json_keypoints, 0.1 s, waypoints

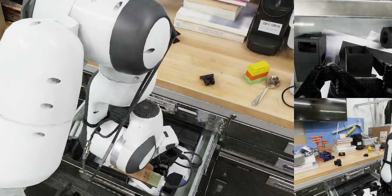R 398 -23 129, 3 0 -100, -7 100 0, 65. Camera -32 -257 1012, 60 33 -73, 48 -88 0
{"arm": {"points": [394.3, -23.6, 249.0, 400.8, -66.0, 129.0, 395.1, 19.1, 129.0]}}

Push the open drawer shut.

{"arm": {"points": [393.3, -22.9, 252.1, 400.8, -65.7, 132.4, 394.6, 19.6, 132.1]}}
